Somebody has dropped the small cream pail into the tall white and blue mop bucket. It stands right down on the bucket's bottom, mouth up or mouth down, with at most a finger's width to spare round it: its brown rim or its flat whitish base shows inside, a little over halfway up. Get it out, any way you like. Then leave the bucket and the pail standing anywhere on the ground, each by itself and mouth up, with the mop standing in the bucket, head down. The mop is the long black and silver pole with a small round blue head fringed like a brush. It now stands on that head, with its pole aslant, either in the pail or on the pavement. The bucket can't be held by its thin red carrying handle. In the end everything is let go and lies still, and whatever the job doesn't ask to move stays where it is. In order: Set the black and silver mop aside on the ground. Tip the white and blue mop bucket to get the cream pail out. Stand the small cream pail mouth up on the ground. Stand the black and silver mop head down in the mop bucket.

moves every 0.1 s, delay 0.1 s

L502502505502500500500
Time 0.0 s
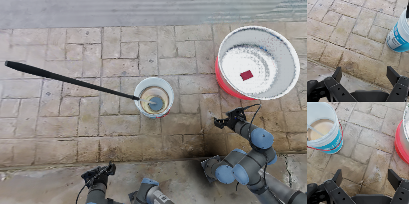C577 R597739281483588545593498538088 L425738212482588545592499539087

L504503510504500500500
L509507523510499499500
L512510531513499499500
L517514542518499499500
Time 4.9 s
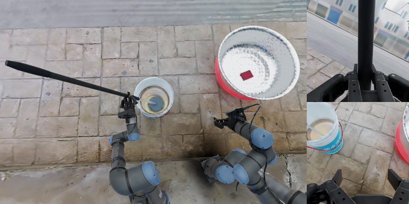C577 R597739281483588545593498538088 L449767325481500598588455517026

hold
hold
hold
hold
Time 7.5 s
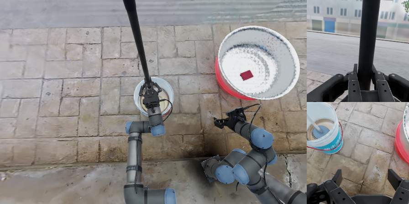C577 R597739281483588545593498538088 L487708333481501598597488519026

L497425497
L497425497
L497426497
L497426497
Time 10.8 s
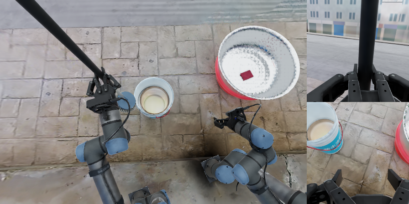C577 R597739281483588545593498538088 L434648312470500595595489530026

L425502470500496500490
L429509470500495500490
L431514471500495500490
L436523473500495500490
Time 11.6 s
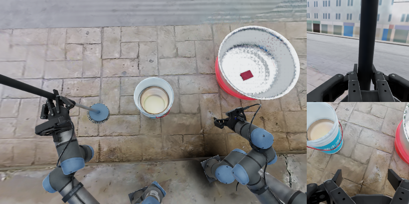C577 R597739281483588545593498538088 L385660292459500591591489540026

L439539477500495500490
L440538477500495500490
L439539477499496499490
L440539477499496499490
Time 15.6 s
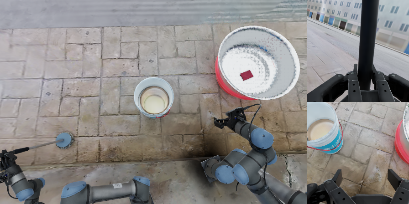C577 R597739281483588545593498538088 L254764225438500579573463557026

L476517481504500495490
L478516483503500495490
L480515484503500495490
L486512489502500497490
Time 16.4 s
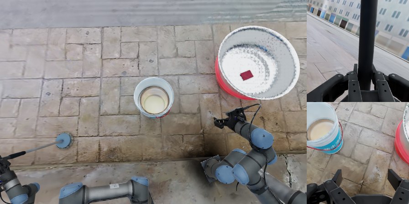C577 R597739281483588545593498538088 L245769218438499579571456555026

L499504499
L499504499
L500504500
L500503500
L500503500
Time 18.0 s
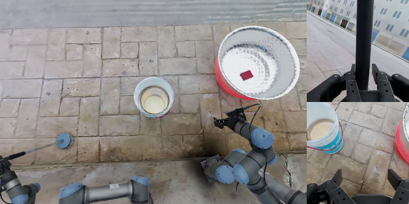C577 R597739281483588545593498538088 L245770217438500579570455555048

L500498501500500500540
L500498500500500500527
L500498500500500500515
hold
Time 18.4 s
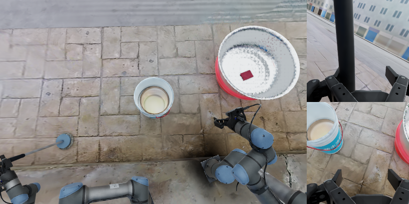C577 R597739281483588545593498538088 L245770217438500579570455555087

hold
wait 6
L498501498
L496502497
L492506493
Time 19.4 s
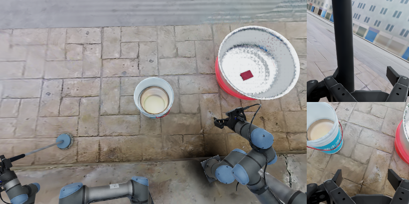C577 R597739281483588545593498538088 L244769217438500579570456555087

L488513491
L486515488
L487515487
L496513480
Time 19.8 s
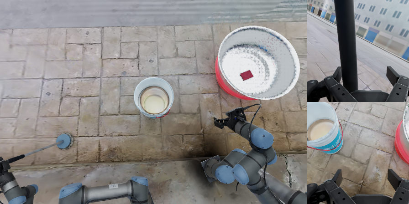C577 R597739281483588545593498538088 L240772213438500579571456555087

L505511475
L519508466
L527502462
L532501458
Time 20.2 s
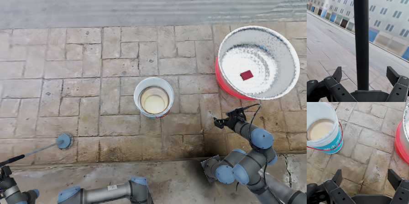C577 R597739281483588545593498538088 L245774202438500579570455555087

L532501458
L531501460
L530501461
L522501471
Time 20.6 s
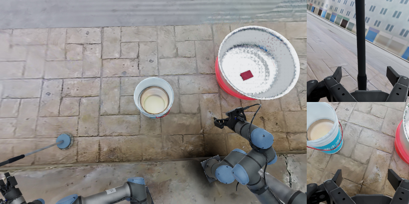C577 R597739281483588545593498538088 L256774187438500579570455555087

L516501479
L507501491
L504502496
L500502500
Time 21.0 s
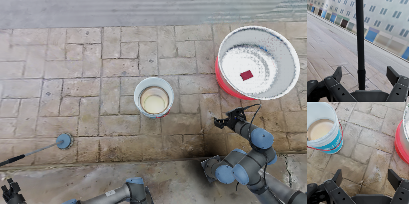C577 R597739281483588545593498538088 L260774182438500579570455555087

L500502500
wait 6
R504502504501501498500 L507502504498501500500
R508504509501503496500 L514501507497502500500
R518509520503507492500 L530499516493504500500
R526512528504509488500 L541497522491506501500
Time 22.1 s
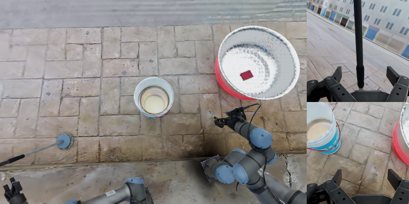C577 R601740286492587548594491533088 L267775185441505580572458555087

R537513536506512484500 L556497530488508501495
R542513539507513481500 L563498533487509501495
R545510538507514480500 L568497536485509501493
R544508535507513480500 L568497535485509501500
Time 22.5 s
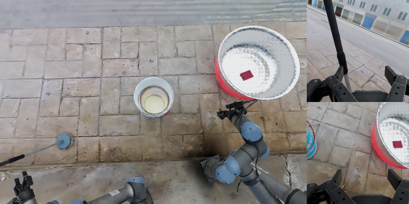C577 R614744298516582554594470518088 L287775196449516584577466554082

R544503532507512480500 L567497535485509502500
R543501530508511479500 L567498535485509501500
R542497527508511479500 L567499535485509501500
R540496525508511479500 L568499534485509501500
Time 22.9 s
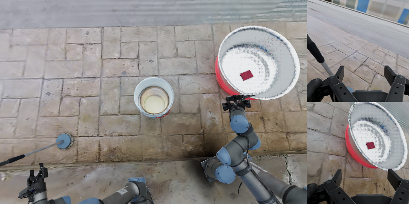C577 R630744309545569557584445500088 L311775208458533585583476550080

R538492523508510479500 L567499534485509502495
R536490521508509479500 L567499534485509501495
R533487519507508479500 L567499535485509501494
R530486517507508479500 L568499534485509501500
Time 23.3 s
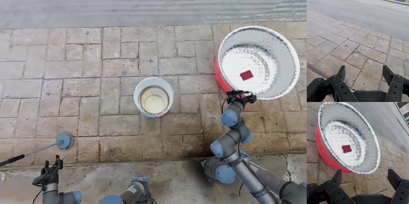C577 R644740318570545556563424483088 L339775223469550581590487542075

R526483516507507478500 L568500534485509501500
R524482514508507478500 L567500533485509501500
R520481513508506478500 L567500534485509501500
R517481512508505479500 L567499534485509501500
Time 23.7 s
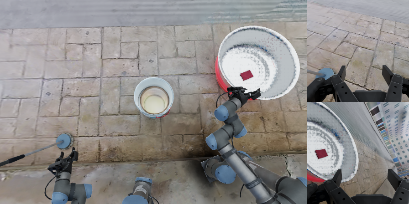C577 R652734323582521553541413472088 L360775233476563574594495535074

R511480511507504478500 L568500534485509501494
R508480510507504478500 L567500533486509501494
R503480509507503477500 L567499533486509501493
R501480509507503478500 L566498533486509501500
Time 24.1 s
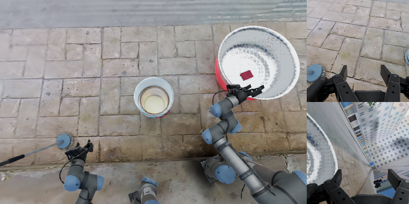C577 R655726327587492549514409462088 L385776246484576563597501524068

R496481508506502478500 L567498534485509501500
R493483508506501478500 L566498534485509501500
R483494514503499476500 L567499534485509501500
R475505521500498475500 L566500533485509500500
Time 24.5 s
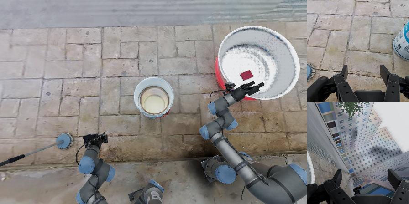C577 R653720330581464547487412455088 L410776258490586549599505512066

R467515525498497474500 L566500533485509500495
R465518524498496474500 L566499533485509501495
R461524524498495475500 L567500533486509501494
R459527524498494475500 L567500533486509501500
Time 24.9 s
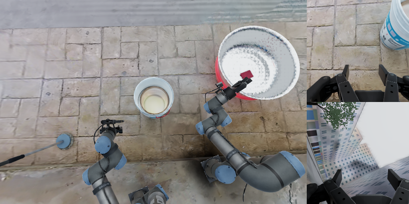C577 R640726339563441551461419456088 L434776270494594533600507499061

R457534522497492476500 L566500533486509500500
R456537520496491476500 L566499534485509501500
R454544518495490476500 L565500533485508501500
R453548517495489476500 L566500533485508501500
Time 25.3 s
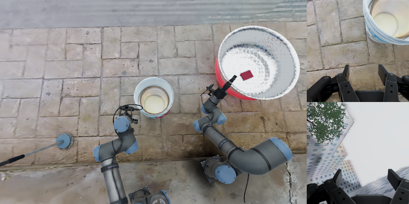C577 R623739347536428559443432454088 L459775283496599515599506487060

R452555513495488477500 L562502531488507500500
R452559510494487479500 L560504531490507500500
R452565505494486480500 L554507528494504500500
R453568502493486480500 L552508527496502501500
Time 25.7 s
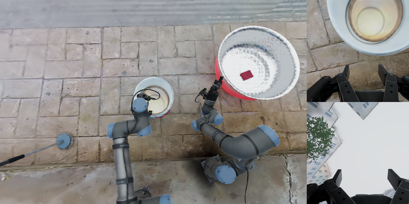C577 R606760351505427568434447448088 L481777294497600502597504478060

R455573496493485480500 L548510524
R456575492492484481500 L547510524
R458580485491483482500 L546511524
R459581481490483483500 L546511525
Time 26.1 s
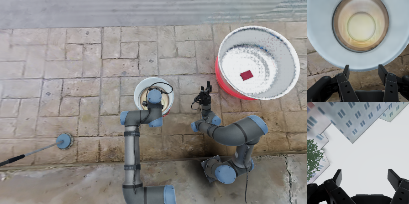C577 R589787348474436572433458439088 L498780303496600500597504478060

R463584474490482484500 L546511524
R465585469489482484500 L546511524
R469586461489481485500 L547511524
R471585456488481486500 L547512524
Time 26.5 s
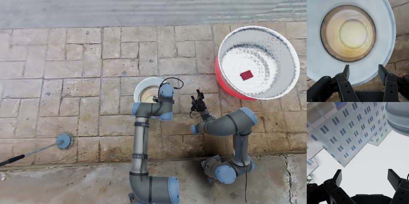C577 R575817337446454570440462429088 L515784312496600500597504478060

R478576454489482489500 L542510521
R482568455489484490500 L537509519
R489547466492489494500 L526506514
R493532476495492496500 L518505510
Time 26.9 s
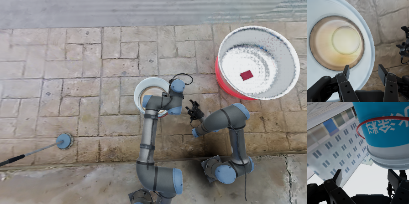C577 R568844321426472561451459423088 L530788320496600500597504478060

R497513490498497499500 L508503504
R499506496 L504501501
L500500500
hold
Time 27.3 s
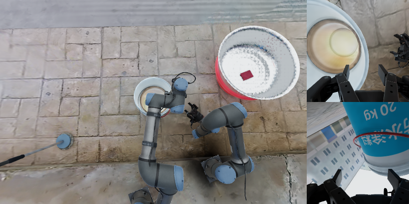C577 R567846319425473560453458422088 L531788320496600500597504478060

hold
L500504500
L500507500
L500516500
L500521500
L500530500
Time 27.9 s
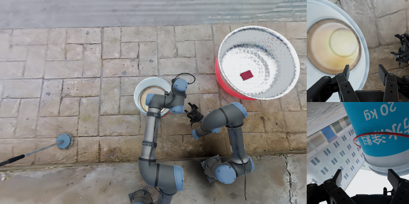C577 R567846319425473560453458422088 L531793320496600500597504478060

L500533500
L500532499
L500529499
L500521500
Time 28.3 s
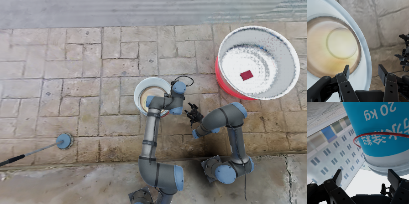C577 R567846319425473560453458422088 L531804320496600501597504478060

L500516500
L500507500500501500460
L500504499500501500460
L500501500500500500460
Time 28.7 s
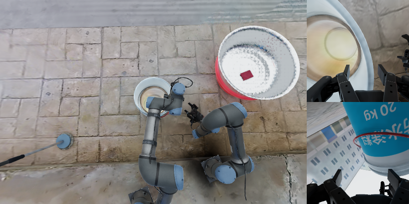C577 R567846319425473560453458422088 L531807320496600501597504477042

L500501500500500500460
L500500500500500500473
L499500500500500500483
L498500500500500500486
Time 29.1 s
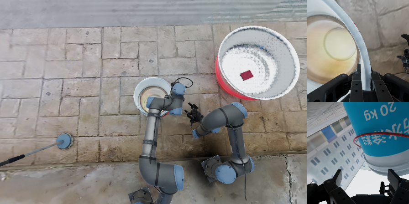C577 R567846319425473560453458422088 L532808320496600501597504477014

L498500501500500500486
L498500500500500500486
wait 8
L498496500500499499490
L497493500
L494485500499499496490
L493477501499499495490
L492465501499498491490
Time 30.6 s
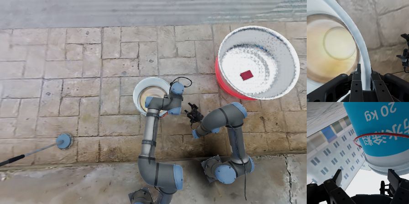C577 R567846319425473560453458422088 L529805320500600499598500479014

L493457500499498490490
L491448497499496489490
L491443495499494489490
L491435491500490487485
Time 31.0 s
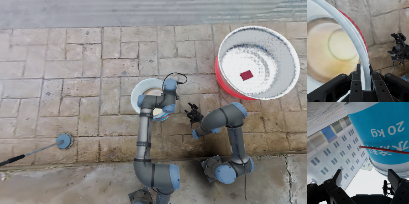C577 R567846319425473560453458422088 L526790319513599496598487484016

L491431487500488486484
L491428483501487486484
L490428481501488486490
L487427482501489486490
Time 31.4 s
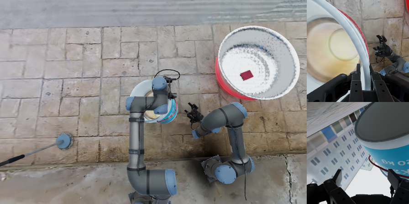C577 R567846319425473560453458422088 L522766314530595499595470499016

L486428482501490485490
R485499496500499500500 L483427485502492486490
R470498493500498501500 L483425487503494486490
R443497487501496501500 L481430489503496487490
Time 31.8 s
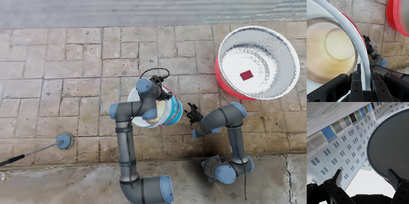C577 R563846318424473560454458422088 L516742308547588503588453509014

R428495485502495502500 L482435490503497487490
R416495482502495502500 L483448491503498488490
R417495483502495503500 L484456492503498489490
R417495483502495503500 L486473494502499491490
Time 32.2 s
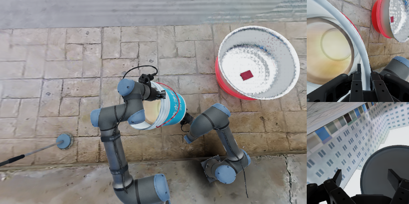C577 R535844312422470554459458419088 L509723305559580507579440511013

R418495483502495503500 L487478495502499493490
R417495483501495502500 L489487497502500495490
R417495482501495502500 L489490497502500495490
R432494486501496502500 L491491497502500495490
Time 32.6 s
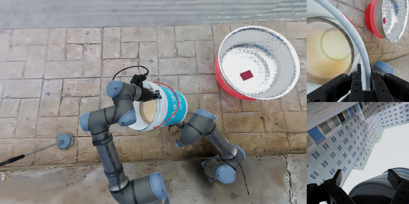C577 R505843305419467549466458416088 L504719304565576508575435511013

R447494489502497502500 L491492497502500495490
R474497495 L496494498501500497490
R488498497 L500494499
L502495499
